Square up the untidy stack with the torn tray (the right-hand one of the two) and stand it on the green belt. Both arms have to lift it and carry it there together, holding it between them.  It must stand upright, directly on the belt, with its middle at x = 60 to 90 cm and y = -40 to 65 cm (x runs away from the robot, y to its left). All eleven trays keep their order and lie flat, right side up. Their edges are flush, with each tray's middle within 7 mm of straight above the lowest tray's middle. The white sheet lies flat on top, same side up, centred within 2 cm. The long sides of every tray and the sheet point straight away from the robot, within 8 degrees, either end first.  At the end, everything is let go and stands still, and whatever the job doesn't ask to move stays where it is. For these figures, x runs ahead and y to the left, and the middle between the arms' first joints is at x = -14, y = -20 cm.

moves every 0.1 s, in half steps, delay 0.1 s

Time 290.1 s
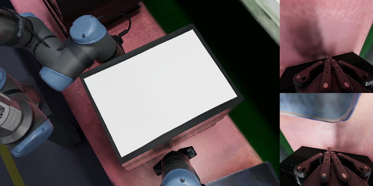C571 R524705269508594532413523456000 L497706324538592488585470543000

R497508501502500494500 L499506497
R498506499502500494500 L499506497503498502500
R498506499502500494500 L499506497
R500506500 L499504497
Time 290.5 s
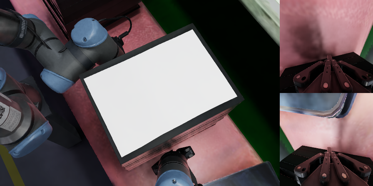C571 R523706269512594533414526457000 L497707323537592490585470543000

R499504497 L499504497
R499502497
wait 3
R495496504 L497496493502500501500
R491490511501500498500 L497492486
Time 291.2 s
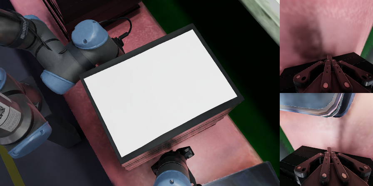C571 R523706269513593533414527457000 L497707323537593491585471543000

R500482514 L506484490
R512476515 L515480498
R519474515 L522476502
R522478514502498501500 L525482502
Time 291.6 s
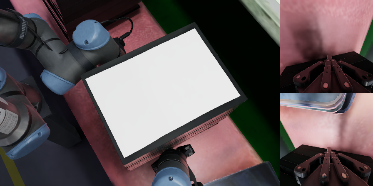C571 R524704270514593533414528457000 L499705322536593491585471543000

R526484512 L529488499500498500500
R530488512 L530494498
R530492509502496501500 L529496495
R530492509 L529498495
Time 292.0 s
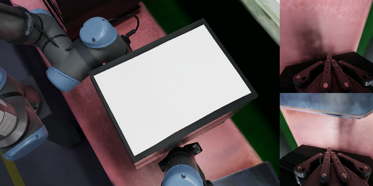C571 R529702271513594533414527456000 L503703323536593492585471544000

R529492507 L530498493498498499500
R529494507503498499500 L529498492
R530494505 L530498491498496499500
R531494508502496501500 L530498493
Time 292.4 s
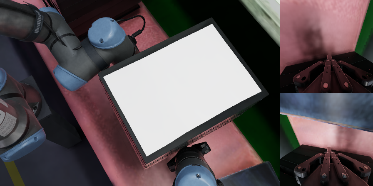C571 R535702271513594533415527455000 L508702322536593493584471545000

R531494508 L530500493
R531496508502494501500 L530500493500498500500
R531496508 L529500492
R531494510 L529498495
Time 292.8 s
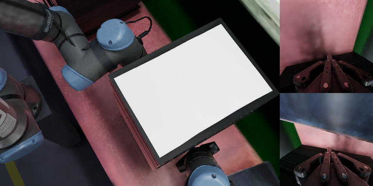C571 R541702271512594533416527453000 L513703322536593493584471547000

R530494512503496502500 L530498498498498499500
R530494512 L530498498
R530494517 L528500501498496499500
R528494520503496499500 L527498506
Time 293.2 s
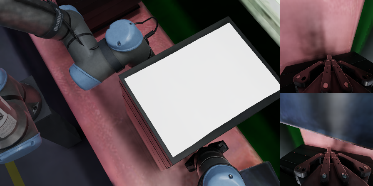C571 R547702272511594534417527452000 L518702322536593494583471548000

R527496522 L526500507
R525496523 L526498507500498500500
R527494524 L527500510
R524494525 L527498510
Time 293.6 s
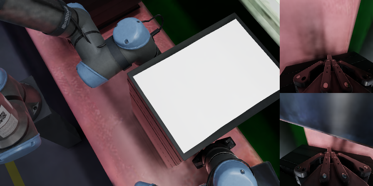C571 R552702275511593534418528451000 L523702324536593495582471550000

R524494525502498501500 L529500511
R524496525 L529500511
R524494525 L530500512
R524496525 L530498512
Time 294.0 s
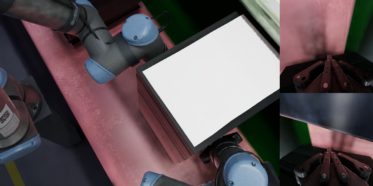C571 R557702278511594534418527450000 L527703327536593495582471550000

R524494525 L530498512
R524496525 L530498512
R524494525 L529500511
R526494526 L530500512
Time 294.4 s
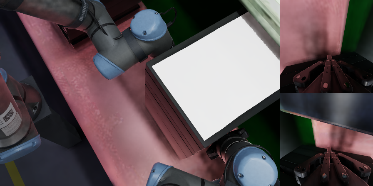C571 R562702281511594534418527450000 L532702330536593495582471550000

R524494525 L530500512
R524494525 L530498512
R524496525 L530498512
R526494526 L530498512
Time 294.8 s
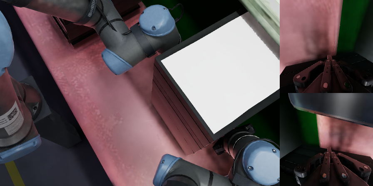C571 R567702284511594534418527450000 L537702333536593495582471550000

R524496525 L530500512
R524494525 L529500511
R524496525 L529500511
R524494525 L530498512
